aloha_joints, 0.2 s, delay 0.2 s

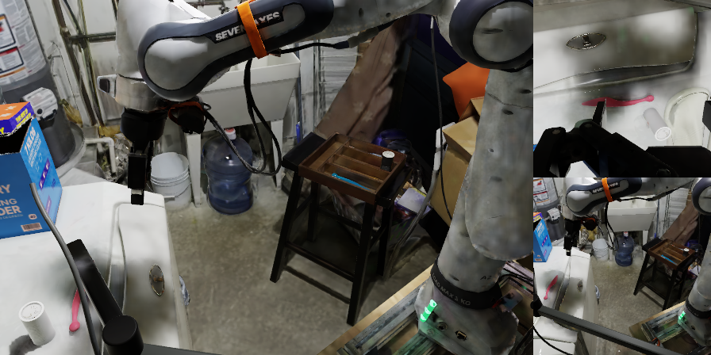R joints 32 7 13 -107 13 121 -20, 409 477 260, -6 25 -97, -86 48 18, 84. Camera -196 648 756, 63 -47 -62, -60 -80 0
[0.561, 0.129, 0.233, -1.863, 0.224, 2.113, -0.342, 1.00]

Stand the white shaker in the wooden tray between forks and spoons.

[0.744, 0.628, 0.210, -1.344, 0.159, 2.174, -0.700, 1.00]
